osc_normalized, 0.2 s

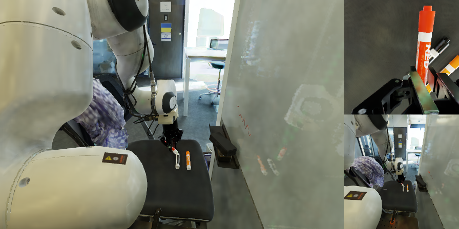R 554 -86 47, -8 -13 -99, 68 -73 4, 17. Camera -119 -180 583, 88 13 -45, 15 -99 1

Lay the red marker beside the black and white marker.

[-0.071, 0.066, -0.056, 0.070, -0.084, -0.403, 1.00]
